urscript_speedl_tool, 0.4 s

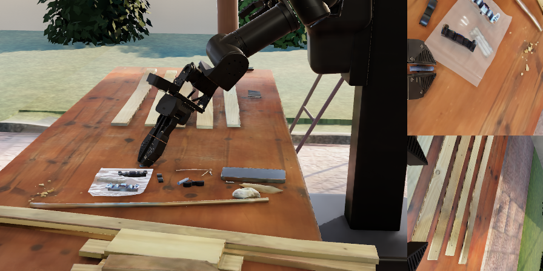R 164 261 2569, -77 60 -23, -30 -1 95, 108. L -141 497 1449, -48 83 -29, -52 0 86, 13. Camera 516, 0 29 96, 100 -1 0

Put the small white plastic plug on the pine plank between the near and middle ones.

speedl(in_tool([0.000, 0.000, 0.000, 0.00, 0.00, 0.00]), a=5) # right
rq_move(0) # right
speedl(in_tool([0.005, 0.000, -0.009, 0.00, 0.00, 0.00]), a=5) # left
rq_move(255) # left
